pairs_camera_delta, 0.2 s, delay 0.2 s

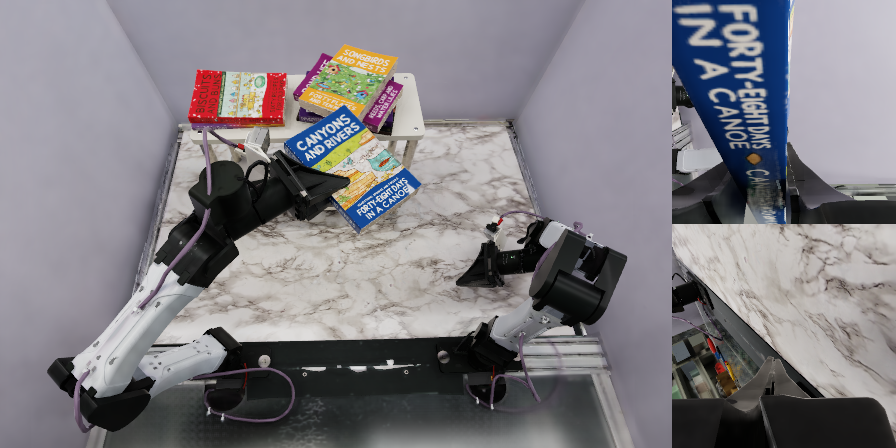R 320 139 924, -80 16 58, 58 47 67, 0. L 4 -68 601, 79 -51 34, 11 -43 -90, 23. Camera 945, 0 -49 -87

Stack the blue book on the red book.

R: position x=+1 y=+0 z=-1 rotation rx=-1.1 ry=+0.6 rz=+0.8 | L: position x=-40 y=-52 z=-13 rotation rx=-0.2 ry=-2.2 rz=-12.9 grip=-23
